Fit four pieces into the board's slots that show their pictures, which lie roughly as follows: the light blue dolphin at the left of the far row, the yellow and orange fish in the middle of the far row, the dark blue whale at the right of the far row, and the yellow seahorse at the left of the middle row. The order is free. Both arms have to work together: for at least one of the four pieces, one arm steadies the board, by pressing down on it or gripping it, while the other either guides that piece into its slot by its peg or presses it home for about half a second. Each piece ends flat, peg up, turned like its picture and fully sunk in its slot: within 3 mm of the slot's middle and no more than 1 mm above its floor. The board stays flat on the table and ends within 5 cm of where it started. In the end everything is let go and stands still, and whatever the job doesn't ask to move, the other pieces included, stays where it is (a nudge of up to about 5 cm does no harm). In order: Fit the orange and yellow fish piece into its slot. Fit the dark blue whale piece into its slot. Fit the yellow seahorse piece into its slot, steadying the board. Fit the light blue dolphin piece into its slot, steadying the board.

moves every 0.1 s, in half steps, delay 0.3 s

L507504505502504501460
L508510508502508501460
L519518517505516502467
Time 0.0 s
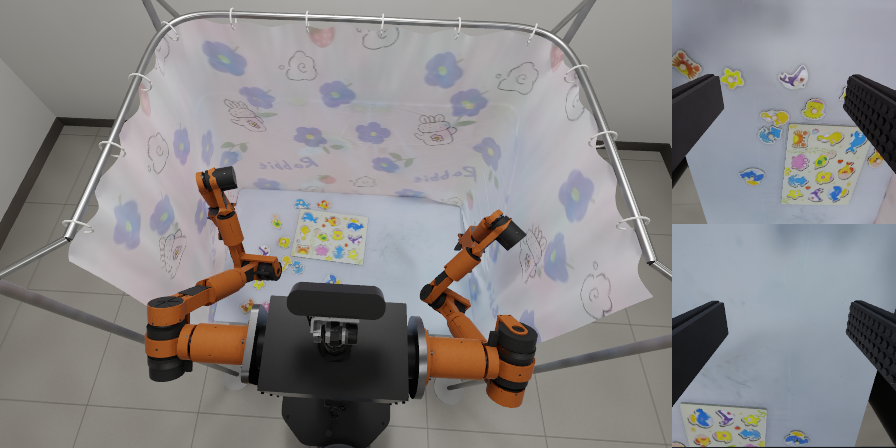C563 R603806367499600500495500400072e571781327 L405793391501600504507496600072e427772348

L528524525507524503487
L540532533509532504500
L547538542511538505500
L554544546513544506500e471536472
L557546549515546506500e457538473
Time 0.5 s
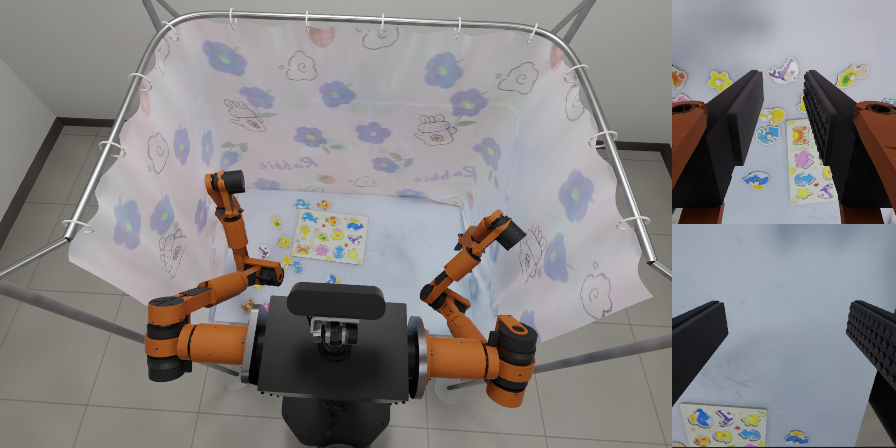C563 R603806367499600500495500400072e571781327 L412798397500599510526490596027e428776344

L557548549515548506500
L557546549515548506500
L559548550514546504500
L557550549514546504500e441518494
L557548549515548506500e432514501
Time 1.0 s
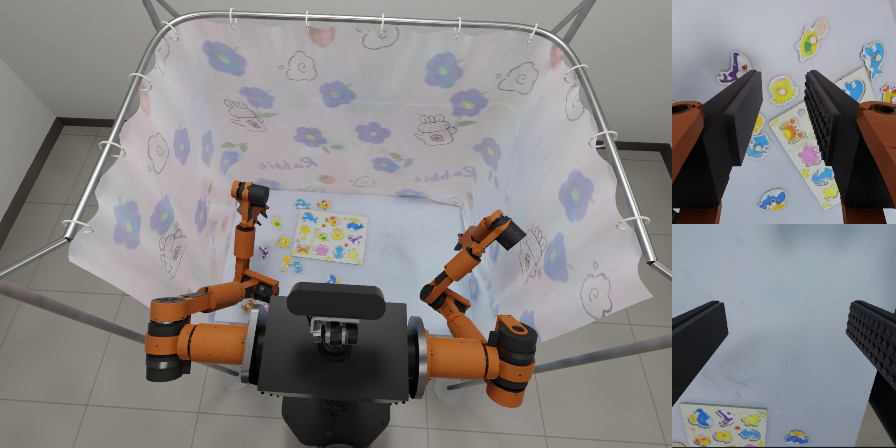C563 R603806367499600500495500400072e571781327 L428807410502597523563481575028e423782338

L554548550514548508500
L556548551515546506500
L558548552515546505500
L555548548515546505500
L557546549515546506500e464488521
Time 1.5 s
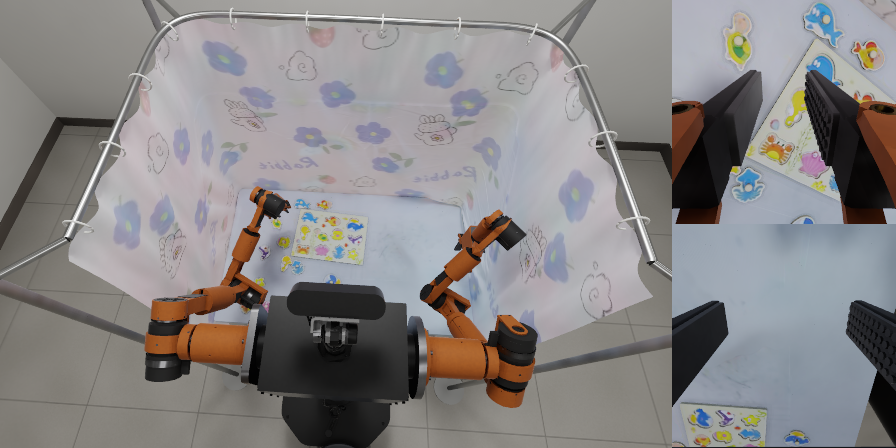C563 R603806367499600500495500400072e571781327 L445819424511594534590477536028e413785337

L554548550513546506500e470482528
L555548555515548506500
L555548553515544505500
L554550550514544504500
L549544548513542506500
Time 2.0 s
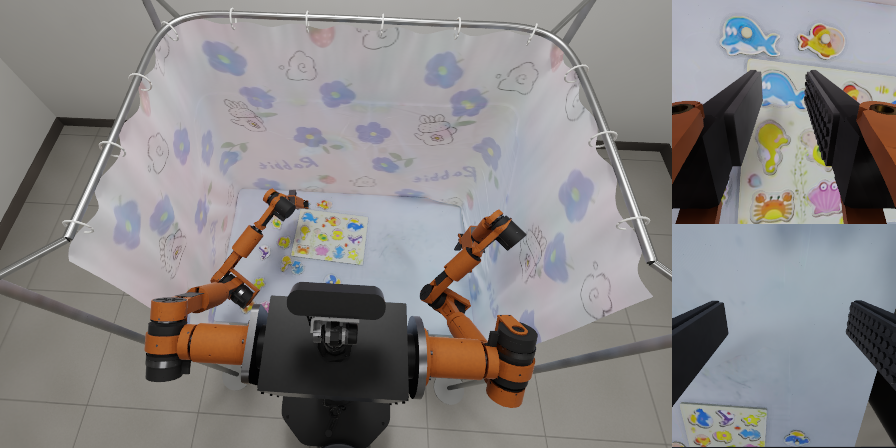C563 R603806367499600500495500400072e571781327 L463832438524589539597480487028e407782342

L546540544511538505500
L539536537510530502500
L530532531510526502500
L524530526505516504500
L518528523501506507500
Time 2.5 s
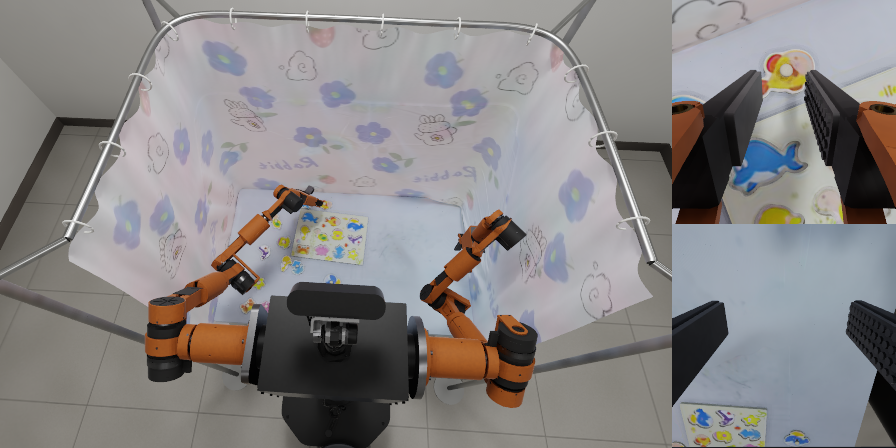C563 R603806367499600500495500400072e571781327 L478844450536585538584488447028e409774352

L510522513501502507500
L500518504499498506500
L497510503
L496504500
L494504499
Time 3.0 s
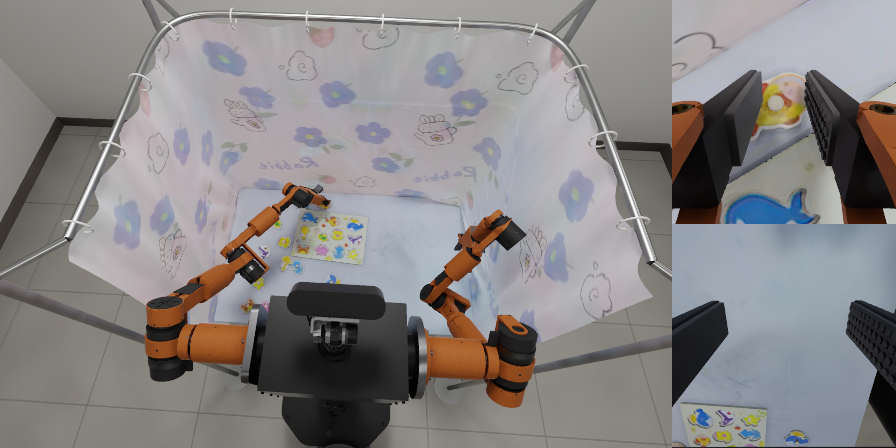C563 R603806367499600500495500400072e571781327 L484851455536586536578494438028e417766358

L494504499
L494506499
L492506499
L496502500
hold
L496510498499500502500
L496520498499500506500
L494522499499500506500
L499518497499500506500
L498514499
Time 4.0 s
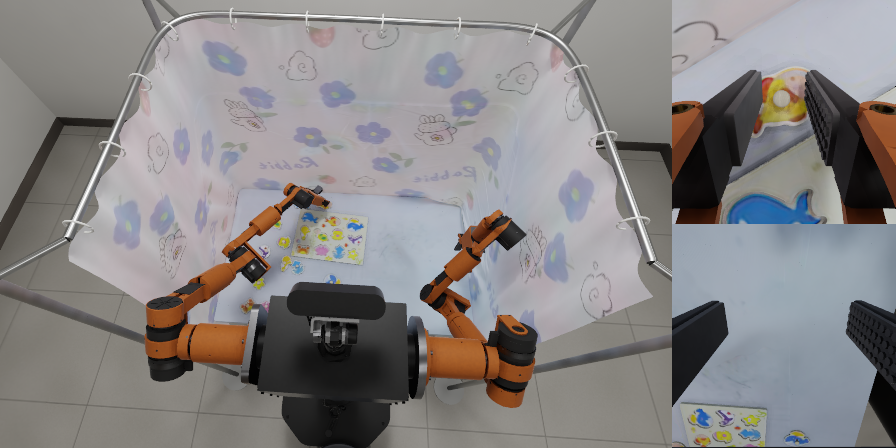C563 R603806367499600500495500400072e571781327 L483853455534587536579495438028e418765358

L497510501500500504500
L500506500501500503472
L500502500500500500472e492492508
L497500501500500500484e490492509
L496500500500500500490
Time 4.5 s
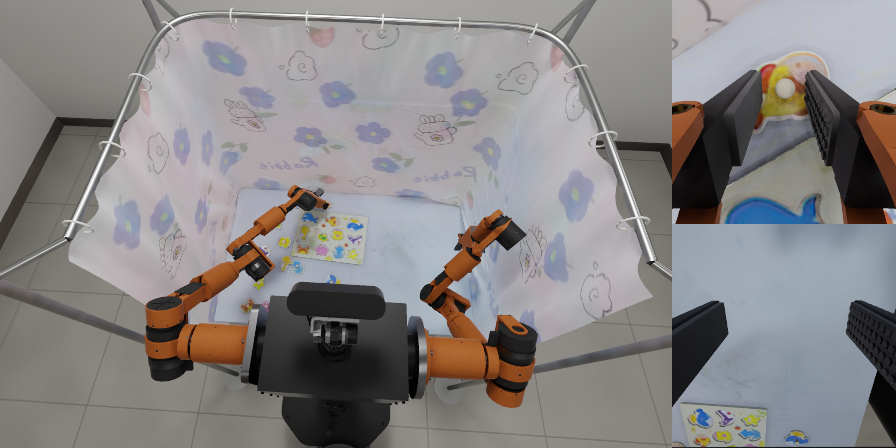C563 R603806367499600500495500400072e571781327 L483856455530588536579499438022e422763359

L498502499500500500490
L500502500500498500490
hold
hold
hold
